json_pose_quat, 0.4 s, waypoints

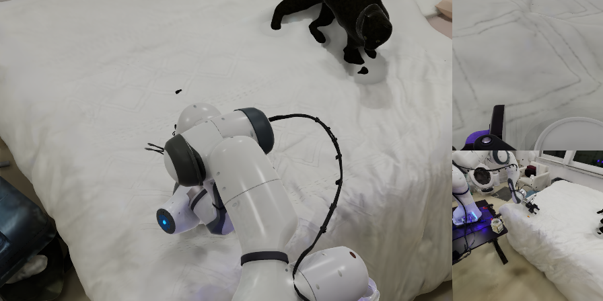R 641 -218 35, 40 -85 -35, -91 -42 -2, 88. Camera -607 420 1454, 67 -31 -68, -42 -91 0
{"arm": {"position": [0.641, -0.218, 0.035], "rotation": [0.301, 0.691, -0.446, 0.483], "gripper": 0.088}}

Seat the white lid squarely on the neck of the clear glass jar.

{"arm": {"position": [0.632, -0.195, 0.068], "rotation": [0.248, 0.722, -0.546, 0.346]}}
